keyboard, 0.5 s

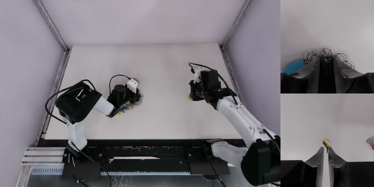R 254 724 399, -14 77 62, 98 0 21, 3. L -41 825 471, 62 38 69, 75 0 -66, 20. Camera 853, -3 87 49, 100 3 0

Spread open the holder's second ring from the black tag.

R> x3 L> a4 r1 w1 x15
